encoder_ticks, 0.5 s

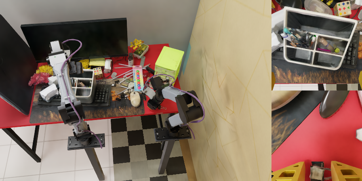R joints 19 68 28 -32 -9 -25, 197 -158 22, 23 23 -94, 70 -71 0, 25. L joints 13 78 98 -84 7 10, 276 293 304, 46 -1 -89, 1 -100 2, 93. Camera -558 24 1265, 57 -6 -82, -10 -99 0
2259,2821,2362,1680,1948,1764,25,2198,2931,3162,1097,2127,2166,93

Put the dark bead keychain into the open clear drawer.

2460,2877,2592,1469,2030,2011,25,2198,2931,3162,1097,2127,2166,93
